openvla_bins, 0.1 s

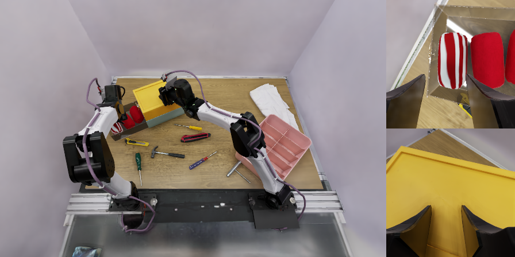R -149 -177 899, -70 -48 53, 70 -62 36, 42. L -397 -42 880, -55 -1 84, 79 -34 51, 57. Camera 854, 0 -50 -87

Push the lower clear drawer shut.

128 128 128 128 128 128 126 123 127 125 138 134 132 49
